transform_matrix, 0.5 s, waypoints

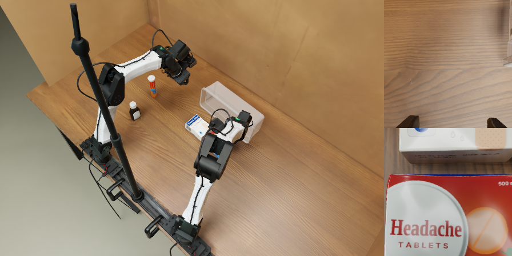R 400 -69 48, -1 49 -87, 100 -4 -3, 97. L 483 221 170, 41 -2 -91, -5 -100 0, 39. Camera -205 -472 1302, 39 36 -85, 68 -74 0
right matrix: 0.053 0.999 -0.007 0.400 0.873 -0.043 0.486 -0.069 0.485 -0.032 -0.874 0.048; gripper: 0.097
left matrix: 0.912 -0.047 0.408 0.483 -0.041 -0.999 -0.023 0.221 0.408 0.005 -0.913 0.170; gripper: 0.039

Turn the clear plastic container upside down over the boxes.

right matrix: 0.032 0.998 0.049 0.411 0.869 -0.052 0.493 -0.068 0.494 0.027 -0.869 0.092
left matrix: 0.914 -0.055 0.402 0.482 -0.051 -0.998 -0.020 0.195 0.402 -0.002 -0.915 0.162; gripper: 0.040
